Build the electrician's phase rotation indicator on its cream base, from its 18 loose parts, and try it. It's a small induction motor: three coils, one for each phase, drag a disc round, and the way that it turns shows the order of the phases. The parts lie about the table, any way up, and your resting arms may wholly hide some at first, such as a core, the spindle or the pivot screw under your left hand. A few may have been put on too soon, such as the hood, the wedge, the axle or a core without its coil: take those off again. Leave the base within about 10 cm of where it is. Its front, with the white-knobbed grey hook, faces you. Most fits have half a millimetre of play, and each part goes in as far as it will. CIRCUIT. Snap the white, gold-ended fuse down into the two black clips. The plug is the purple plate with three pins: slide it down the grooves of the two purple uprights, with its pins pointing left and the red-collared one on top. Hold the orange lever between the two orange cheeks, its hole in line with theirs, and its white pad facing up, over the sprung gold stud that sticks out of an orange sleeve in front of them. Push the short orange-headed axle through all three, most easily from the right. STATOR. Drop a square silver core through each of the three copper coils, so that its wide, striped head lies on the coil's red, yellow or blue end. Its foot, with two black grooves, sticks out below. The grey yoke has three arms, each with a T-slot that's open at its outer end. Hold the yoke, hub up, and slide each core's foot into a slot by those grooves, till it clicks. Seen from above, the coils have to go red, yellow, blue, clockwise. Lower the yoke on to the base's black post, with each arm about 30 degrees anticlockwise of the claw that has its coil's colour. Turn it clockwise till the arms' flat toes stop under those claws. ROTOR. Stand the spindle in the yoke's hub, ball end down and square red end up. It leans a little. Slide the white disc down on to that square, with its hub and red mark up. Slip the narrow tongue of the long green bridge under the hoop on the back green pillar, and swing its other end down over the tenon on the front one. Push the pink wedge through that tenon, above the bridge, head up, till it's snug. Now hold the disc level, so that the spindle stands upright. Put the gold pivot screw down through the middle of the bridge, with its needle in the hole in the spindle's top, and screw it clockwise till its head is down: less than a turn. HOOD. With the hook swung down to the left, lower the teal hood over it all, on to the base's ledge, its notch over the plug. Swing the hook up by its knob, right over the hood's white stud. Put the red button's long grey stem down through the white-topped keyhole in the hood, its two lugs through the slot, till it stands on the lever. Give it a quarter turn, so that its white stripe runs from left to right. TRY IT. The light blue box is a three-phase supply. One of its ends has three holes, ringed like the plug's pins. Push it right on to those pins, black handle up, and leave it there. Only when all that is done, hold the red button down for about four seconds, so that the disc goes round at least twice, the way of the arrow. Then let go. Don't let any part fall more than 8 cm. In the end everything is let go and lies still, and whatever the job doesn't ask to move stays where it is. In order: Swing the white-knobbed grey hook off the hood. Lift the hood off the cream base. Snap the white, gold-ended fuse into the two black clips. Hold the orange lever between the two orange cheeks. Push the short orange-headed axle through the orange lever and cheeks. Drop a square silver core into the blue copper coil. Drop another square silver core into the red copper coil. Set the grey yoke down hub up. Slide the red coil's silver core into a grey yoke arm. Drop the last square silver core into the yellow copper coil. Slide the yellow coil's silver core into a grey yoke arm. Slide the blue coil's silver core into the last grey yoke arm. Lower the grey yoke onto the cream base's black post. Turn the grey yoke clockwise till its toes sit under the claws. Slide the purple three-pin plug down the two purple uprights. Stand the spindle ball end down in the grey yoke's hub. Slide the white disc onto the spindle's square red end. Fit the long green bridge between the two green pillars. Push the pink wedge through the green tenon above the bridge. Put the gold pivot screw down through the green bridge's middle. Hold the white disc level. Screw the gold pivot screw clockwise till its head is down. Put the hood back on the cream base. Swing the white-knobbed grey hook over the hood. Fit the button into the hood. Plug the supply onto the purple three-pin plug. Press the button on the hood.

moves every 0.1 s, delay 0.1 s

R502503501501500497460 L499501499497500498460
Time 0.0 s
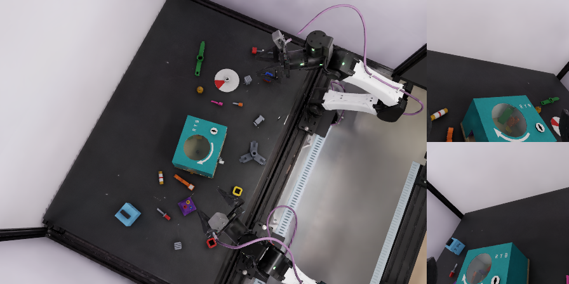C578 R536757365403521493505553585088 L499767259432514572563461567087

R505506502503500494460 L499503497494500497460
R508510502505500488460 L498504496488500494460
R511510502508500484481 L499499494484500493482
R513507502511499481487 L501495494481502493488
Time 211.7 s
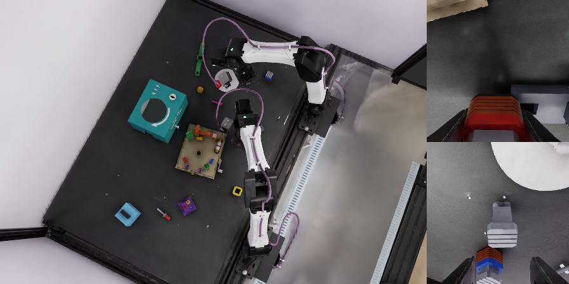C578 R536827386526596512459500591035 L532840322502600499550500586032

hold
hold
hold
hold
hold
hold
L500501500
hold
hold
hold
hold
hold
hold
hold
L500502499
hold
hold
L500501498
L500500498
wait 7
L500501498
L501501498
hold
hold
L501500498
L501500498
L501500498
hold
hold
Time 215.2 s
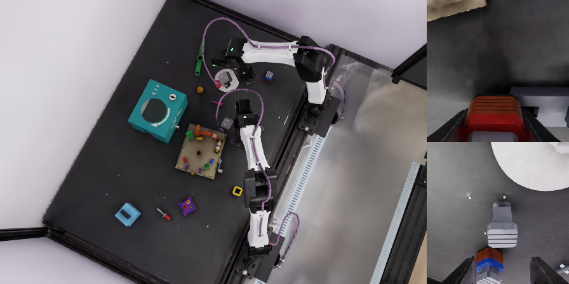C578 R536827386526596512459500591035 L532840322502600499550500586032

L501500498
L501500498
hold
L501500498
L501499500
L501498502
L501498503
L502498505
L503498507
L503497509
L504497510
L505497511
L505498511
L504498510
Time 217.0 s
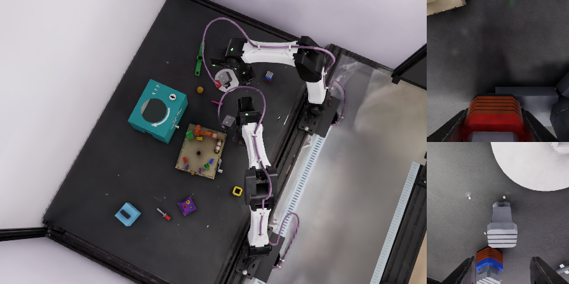C578 R536827386526596512459500591035 L534840324502600499551500586032

L502498506
L501498506
L501498505
L501498503
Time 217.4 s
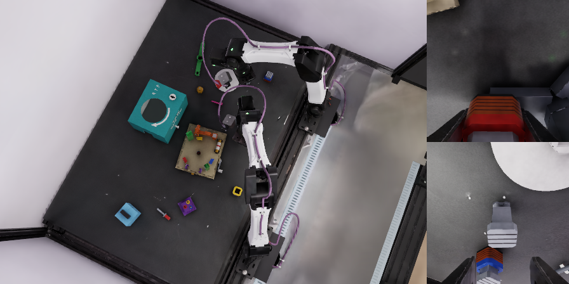C578 R536827386526596512459500591035 L534840325502600499551500586032

L500498502
L500498502
L500498501
hold
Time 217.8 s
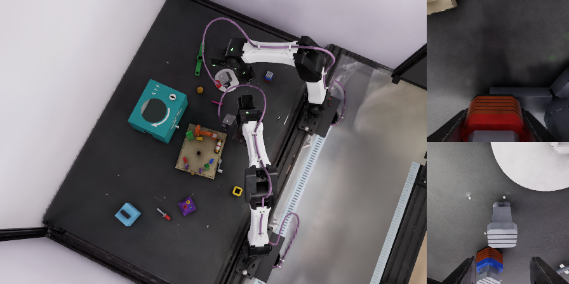C578 R536827386526596512459500591035 L534840326502600499550500586032

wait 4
L500498501501500500514
L500498501500500500509
L500490500500500500508
L499482500
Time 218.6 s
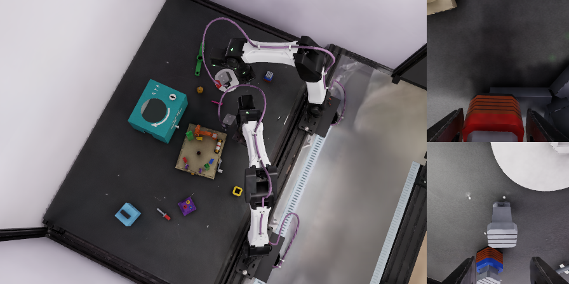C578 R536827386526596512459500591035 L534840326502600499550500586041

L500478498
L500475496
L502480498
L503485500499500501500
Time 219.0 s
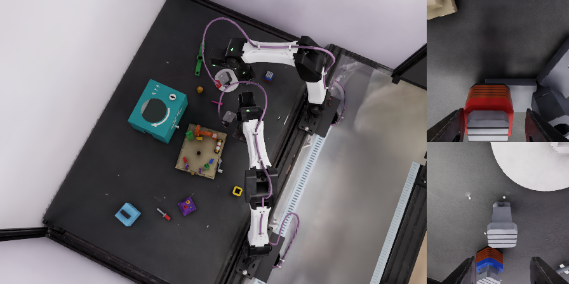C578 R536827386526596512459500591035 L534835327502600500550499586040

L505491501
L505496501499500501500
L504499501
L502503499
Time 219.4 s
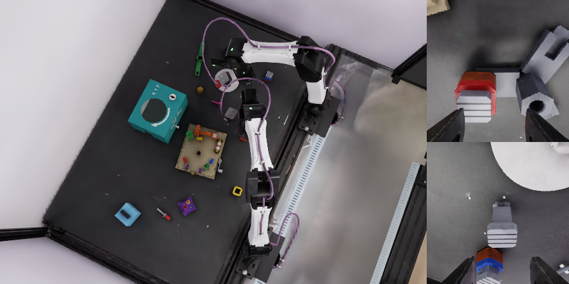C578 R536827386526596512459500591035 L536830330502600503551497586040

L500505498497499502500
L499508496496499502500
L498508496496499501500
L497508496497499501500
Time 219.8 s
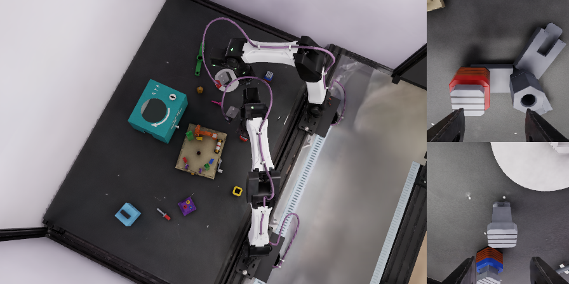C578 R536827386526596512459500591035 L537829330502600503550497586040

L497507496497499502500
L497507496497499502500
L497506496
L498504497
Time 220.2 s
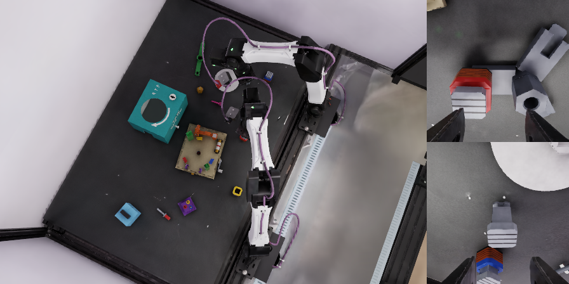C578 R536827386526596512459500591035 L536830330501600502550498587040

L499501498
hold
hold
hold
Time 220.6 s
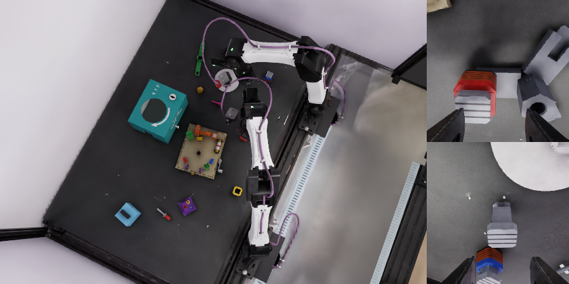C578 R536827386526596512459500591035 L536831329500600500549500587040

hold
L500499500501501499540
L500499500501501499540
L500500500501501499533
L500500500501500499509
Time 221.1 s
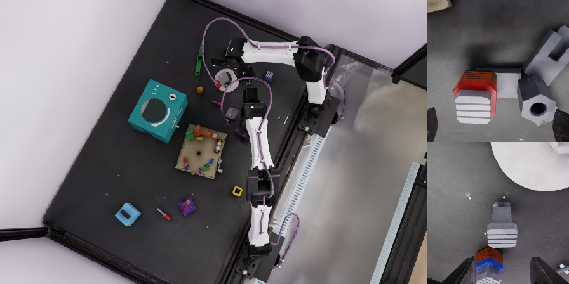C578 R536827386526596512459500591035 L536831329500600500549500587080

L500500500500500499505
hold
L501498502
L501498502
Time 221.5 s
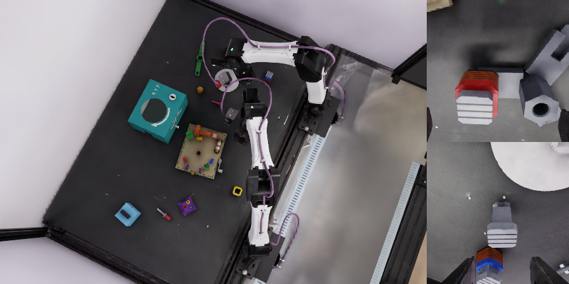C578 R536827386526596512459500591035 L536831329500600499549501587086

L501498501
L501498502
L503502504501501500500
L504505506
L503510506
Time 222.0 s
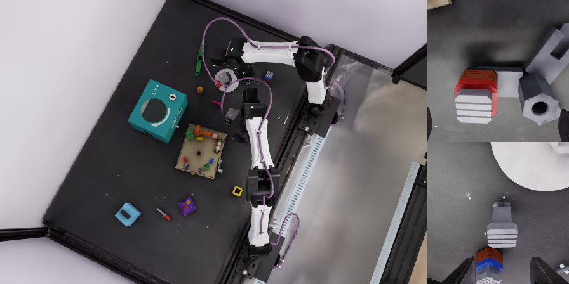C578 R536827386526596512459500591035 L536831329500600500549500587086

L502515505
L502515504
L502518502
L503520500
L503522499
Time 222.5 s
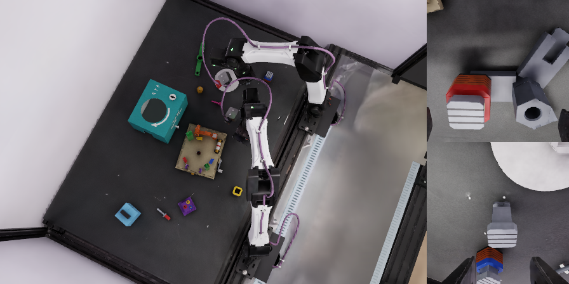C578 R536827386526596512459500591035 L536832330500600502549498587086

L503520498
L502520498
L502520499
L502520499
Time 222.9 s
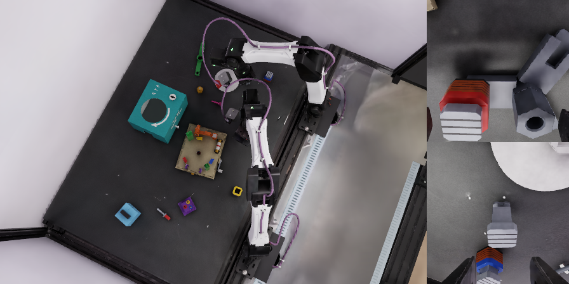C578 R536827386526596512459500591035 L536835330500600502549498587086

L502518498
L502515498
L502513497
L502512498
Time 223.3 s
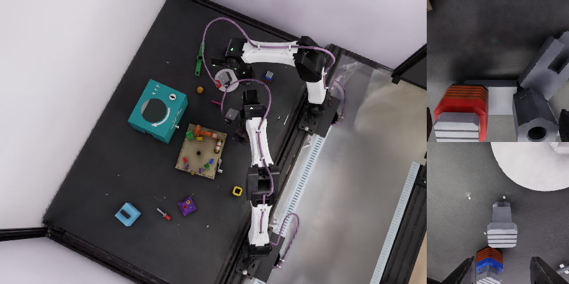C578 R536827386526596512459500591035 L536836331500600502549498587086

L502512497
L502511497
L501508498
L500503499
